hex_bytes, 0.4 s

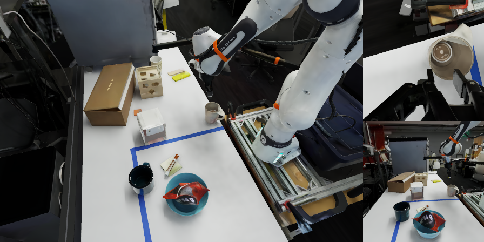R 150 703 773, 21 98 -3, 0 -3 -100, 33. Camera 871, 0 76 64, 100 0 0

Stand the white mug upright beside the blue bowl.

7FB8008027EF7F57F69F8
